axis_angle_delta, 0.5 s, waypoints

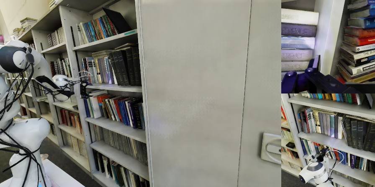R 562 197 420, 96 -15 -23, -25 -16 -95, 87. Camera -131 -813 611, 79 58 -21, 58 -81 -8

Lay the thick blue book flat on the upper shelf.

position: 5.7 -6.4 -15.6; rotation: -0.19 0.80 0.57 6.8; gripper: 8.8
